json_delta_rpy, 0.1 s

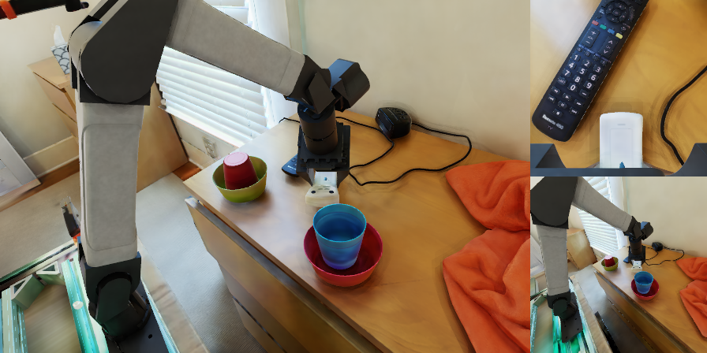R 412 35 25, 32 31 -90, 70 -72 0, 44. Camera 100 -357 453, 34 71 -61, 83 -54 -17

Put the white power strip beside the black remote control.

{"arm": {"grip": 0.00}}
